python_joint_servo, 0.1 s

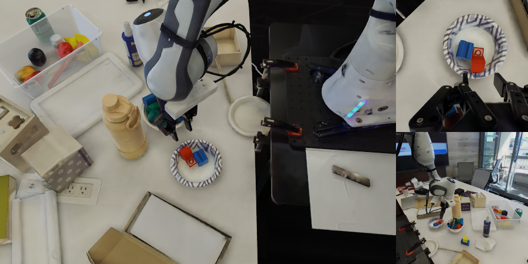R joints -1 35 8 -132 30 154 21, 439 101 117, -20 28 -94, 70 71 7, 45. Camera 364 511 921, 3 -46 -89, -100 -8 0
arm.servo_j([-0.014, 0.606, 0.138, -2.310, 0.518, 2.689, 0.364])
arm.gripper.move(0.045)

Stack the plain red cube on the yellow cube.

arm.servo_j([0.004, 0.646, 0.141, -2.280, 0.523, 2.691, 0.389])
